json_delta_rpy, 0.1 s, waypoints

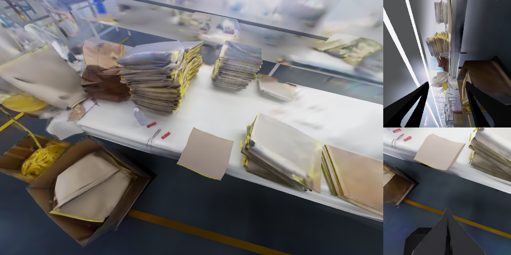R 671 -231 316, 62 0 -79, 1 -100 1, 0. L 397 259 49, 99 -15 0, 0 -1 -100, 68. Base. Camera 899 38 810, 50 -11 -86, -8 -99 9

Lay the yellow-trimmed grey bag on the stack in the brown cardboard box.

{"right": {"position": {"x": -0.1, "y": -0.8, "z": -0.8}, "rotation": {"roll": 0.0, "pitch": 0.0, "yaw": -0.1}}, "left": {"position": {"x": 0.5, "y": -0.1, "z": -0.3}, "rotation": {"roll": -0.1, "pitch": -0.1, "yaw": 0.0}, "grip": 0.70}, "base": {"forward": 19.2, "left": -3.7, "turn_left": -0.9}}
